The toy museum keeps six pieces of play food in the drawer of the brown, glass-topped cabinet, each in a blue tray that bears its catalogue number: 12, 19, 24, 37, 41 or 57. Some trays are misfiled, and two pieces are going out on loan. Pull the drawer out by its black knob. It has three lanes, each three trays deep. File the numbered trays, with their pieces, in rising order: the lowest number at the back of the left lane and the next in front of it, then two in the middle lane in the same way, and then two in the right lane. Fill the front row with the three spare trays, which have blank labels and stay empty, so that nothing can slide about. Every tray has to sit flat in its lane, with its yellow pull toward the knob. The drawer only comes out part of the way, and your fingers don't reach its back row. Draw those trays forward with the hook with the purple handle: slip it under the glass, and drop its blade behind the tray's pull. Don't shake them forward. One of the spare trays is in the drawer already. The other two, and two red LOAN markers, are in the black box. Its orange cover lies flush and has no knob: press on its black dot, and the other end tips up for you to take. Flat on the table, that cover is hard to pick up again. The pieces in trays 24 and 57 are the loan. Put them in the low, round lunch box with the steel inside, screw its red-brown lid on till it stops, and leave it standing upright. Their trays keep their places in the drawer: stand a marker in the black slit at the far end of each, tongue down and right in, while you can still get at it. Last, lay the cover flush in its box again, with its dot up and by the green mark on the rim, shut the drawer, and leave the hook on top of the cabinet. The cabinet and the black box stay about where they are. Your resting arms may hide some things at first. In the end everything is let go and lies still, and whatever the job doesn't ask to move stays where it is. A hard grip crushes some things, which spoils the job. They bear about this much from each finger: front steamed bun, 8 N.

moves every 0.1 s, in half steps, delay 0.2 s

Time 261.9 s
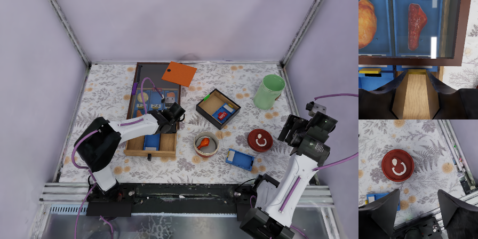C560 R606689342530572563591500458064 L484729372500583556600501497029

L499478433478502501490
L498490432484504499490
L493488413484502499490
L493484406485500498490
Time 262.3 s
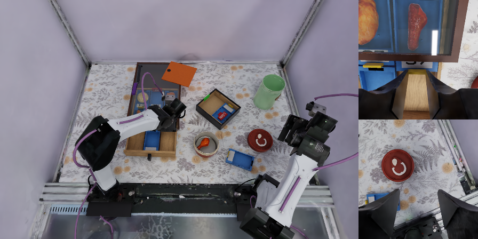C560 R606689342530572563591500458064 L484727370499587550600503497029

L494486420488500497490
L495478419476500497490
L494470420466498498490
L495458419456500498490
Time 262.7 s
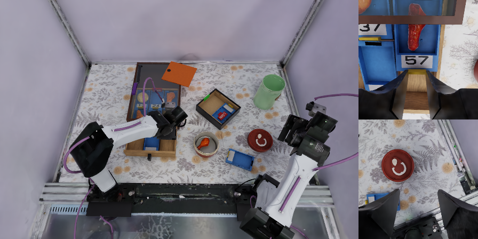C560 R606689342530572563591500458064 L484725359499589546600503497029

L496442420453500499490
L497420434473500497490
L494408442492500497490
L489410446514500497490
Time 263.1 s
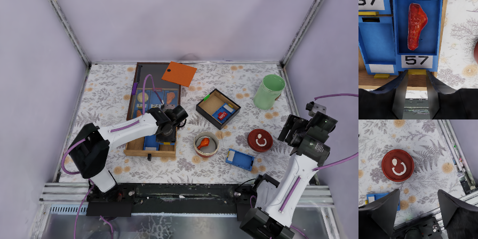C560 R606689342530572563591500458064 L484720352498595532600503497029

L487408449531500496490
L466430490534492498490
L442456532527482503490
L433486550516480508490
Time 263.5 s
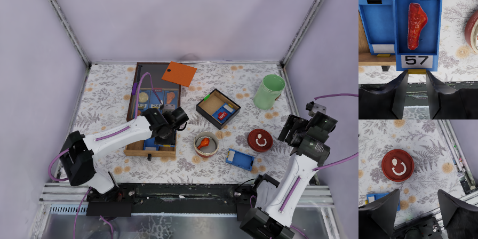C560 R606689342530572563591500458064 L485708344503592538600499494029

L447498568512480510490
L473498573512486507490
L489494588511490505490
L500490578511494502490
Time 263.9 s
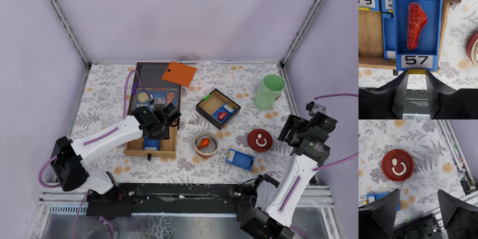C560 R606689342530572563591500458064 L478704351497588547600500505029

L511480587514496500490
L517476589514496500490
L519476602514494500490
L512482586513494501490
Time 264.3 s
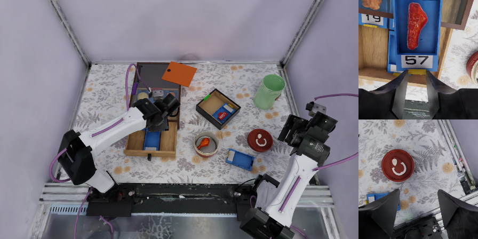C560 R606689342530572563591500458064 L477705362492587548599502511029

L514486582512496500490
L519484583512498500490
L523484595512496500490
L517486582512498500490
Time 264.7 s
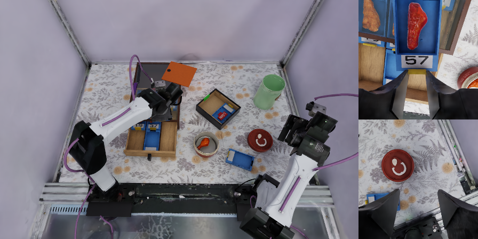C560 R606689342530572563591500458064 L479704374490585551599502516029

L511506557509500501490
L505518536509500501490
L506524532507502500490
L503530528506500502490
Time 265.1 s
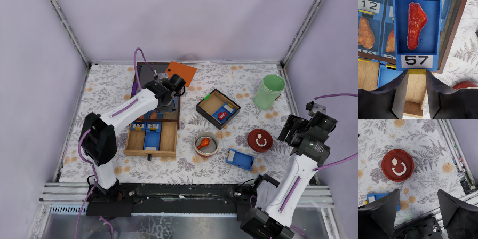C560 R606689342530572563591500458064 L482705384489584553598502518029

L498528522
L496528514
L495524511
L495524508
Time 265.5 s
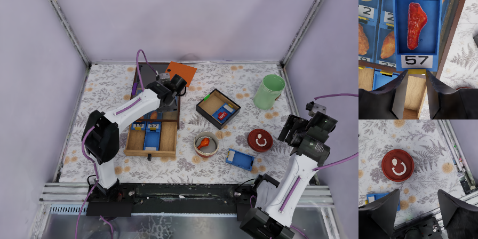C560 R606689342530572563591500458064 L483708387489583554598501518029

L493524507
L493526507
L493526507
L495520508
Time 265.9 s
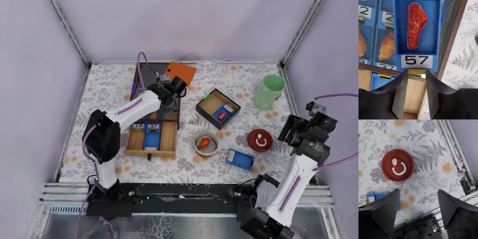C560 R606689342530572563591500458064 L483711387489583555598501518029

L495514508
L495508508
L493508507
L492508505
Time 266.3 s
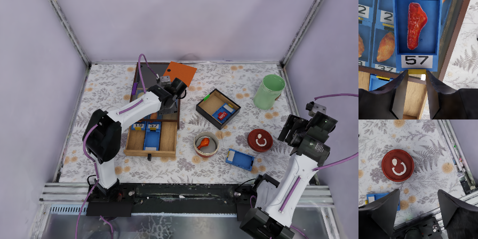C560 R606689342530572563591500458064 L483713387489583555598500518029

L492508505
L492508505
L495504504
L496502502
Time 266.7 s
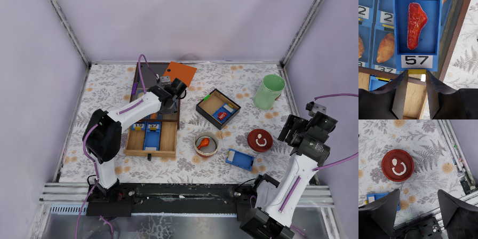C560 R606689342530572563591500458064 L483714387489583555598501518029

L500500500500502500516
L500500500500500500516
L500498500500500500515
hold
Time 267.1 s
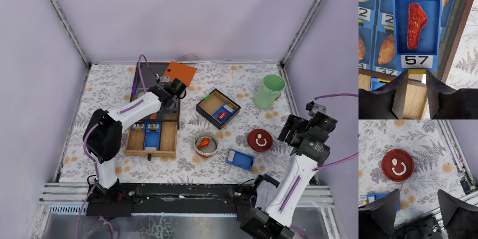C560 R606689342530572563591500458064 L482714388488582556598502518036

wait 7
L501484498
L501470498
L500446504497500498505
L501422513495500497505
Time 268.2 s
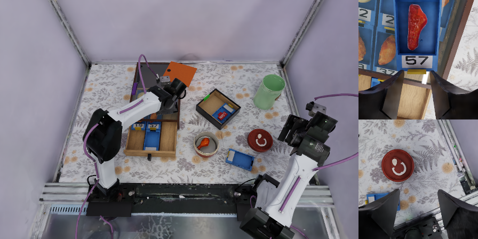C560 R606689342530572563591500458064 L482714388488582555598502518044

L495438535480500494511
L492470542468502494508
L490506527463504498506
L489526510459508498500
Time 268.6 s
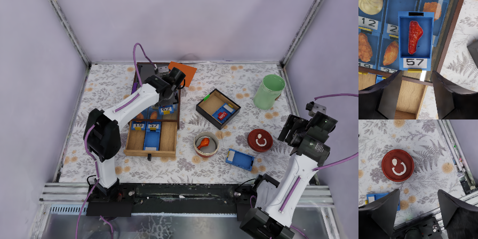C560 R606689342530572563591500458064 L482702394489582556598499520052

L498518496462510497500
L507504504467510493500
L506500506472508492500
L499504497475506494500
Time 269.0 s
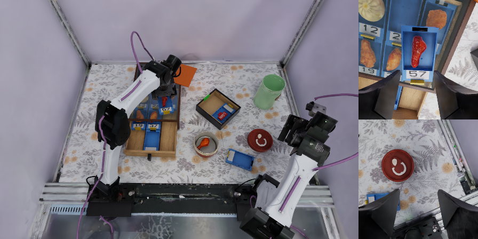C560 R606689342530572563591500458064 L480705401489590543598502521055

L499506490477506495500
L502506489479506496500
L506504494482506495500
L504506498482506495500
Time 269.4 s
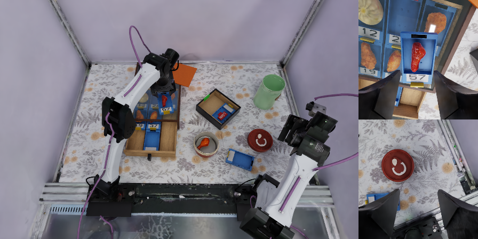C560 R606689342530572563591500458064 L479705404491593535598502520055

L503506495482504495500
L504504490484504495500
L503504483486504496500
L504500479488504497500
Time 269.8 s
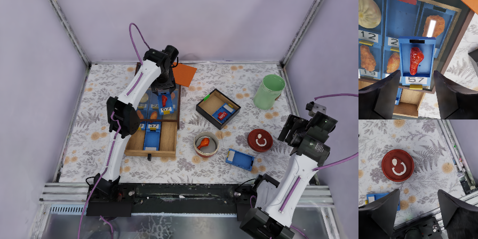C560 R606689342530572563591500458064 L479706407492595531598502520055

L506498483492504497500
L509498486493504496500
L509500486493504496500
L507500488495504497500
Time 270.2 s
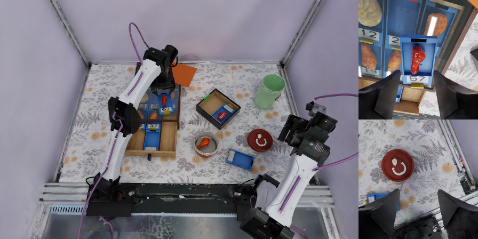C560 R606689342530572563591500458064 L479706406492596528598503520055

L507500493
L506500499
hold
hold
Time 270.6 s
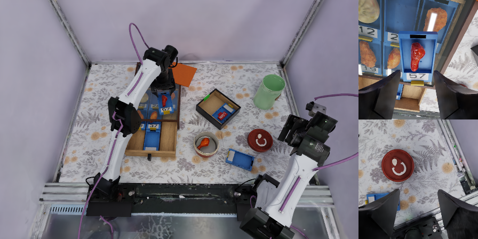C560 R606689342530572563591500458064 L479706405493596526598502518055

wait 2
L501510503500508500492
L500522504500518500492
L500536504500524500487
L501538506504526498492
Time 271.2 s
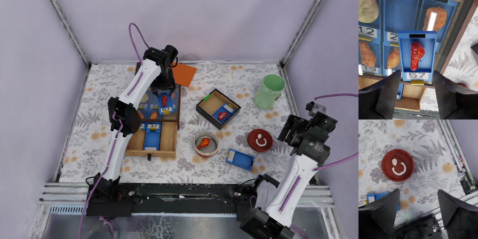C560 R606689342530572563591500458064 L479707405494597525599502516051

L505510510510520495494
L510486518517514492500
L509476523518508490500
L507484516514504492500
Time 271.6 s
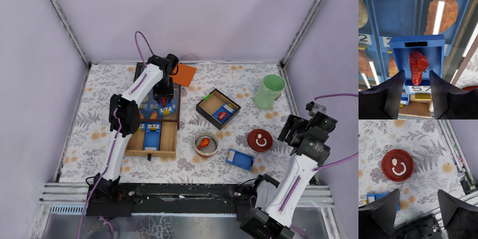C560 R606689342530572563591500458064 L478718403493598519600506506041

L504488509511502493500
L502488508510500495500
L503486507511500493500
L502486508511500493500
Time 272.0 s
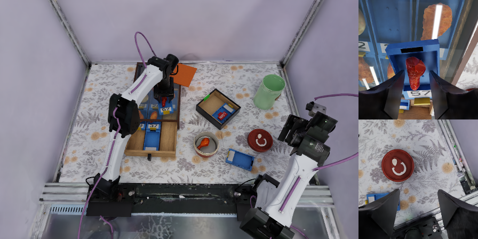C560 R606689342530572563591500458064 L479719404495598522600504503041

L503488507510500495500
L503488507508500495500
L503488507508500495500
L503488507508500495500
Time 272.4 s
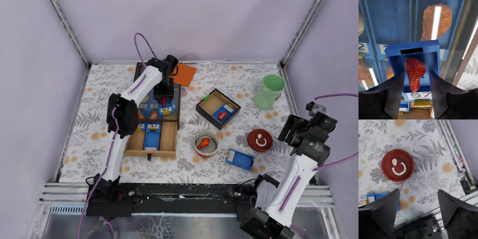C560 R606689342530572563591500458064 L479720404496597523600503503041

L503488507508500495500
L503488507508500495500
L503488507508500495500
L503488507508500495500
L503488507507500497500
L501488506
